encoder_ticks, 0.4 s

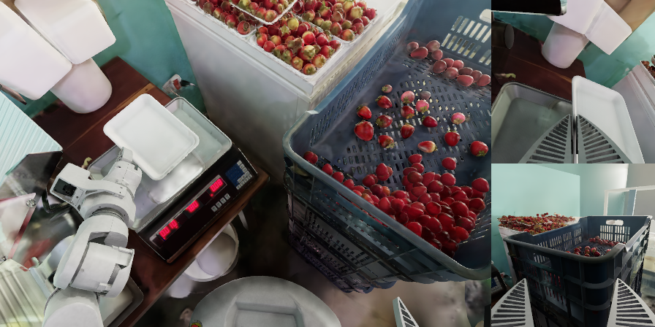R joints -144 4 13 -156 13 12 11, 284 -274 277, 97 2 -25, 2 -100 -3, 119. L joints 63 -12 -8 -136 -49 38 56, 555 342 193, 77 35 -53, 62 -57 53, 6. Camera 286 -23 767, 40 11 -91, 8 -99 -9
411,2098,2193,267,2198,2184,2171,119,2759,1913,1959,500,1494,2481,2685,6

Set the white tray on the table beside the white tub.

531,2023,2325,216,2329,2097,2143,119,2586,1955,1961,687,1583,2427,2675,4
